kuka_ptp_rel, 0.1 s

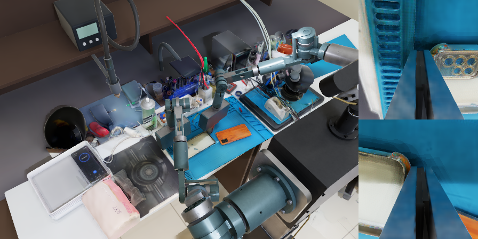R joints -12 102 -20 -45 97 64 47, 477 -22 25, 1 10 -100, 17 -98 -9, 0. L joints -113 -110 117 -78 -1 111 -34, 480 168 26, -10 -6 -99, 3 -100 6, 0. Camera -135 565 1146, 52 -35 -78, -55 -83 0

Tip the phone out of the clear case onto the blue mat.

R: PTP_REL {A1 -0.97, A2 -0.38, A3 1.99, A4 0.14, A5 -2.39, A6 0.91, A7 -0.19}
L: PTP_REL {A1 -0.30, A2 1.51, A3 1.67, A4 -0.11, A5 -2.10, A6 -0.62, A7 -1.16}
